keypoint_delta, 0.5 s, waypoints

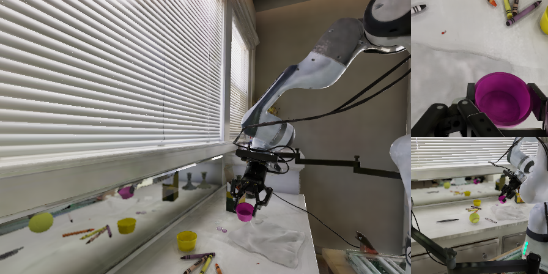R 129 246 636, -36 80 -48, -88 -12 46, 59. Camera 330, 0 2 100, 100 -1 0

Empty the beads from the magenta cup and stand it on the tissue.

R557565470415425471493443449
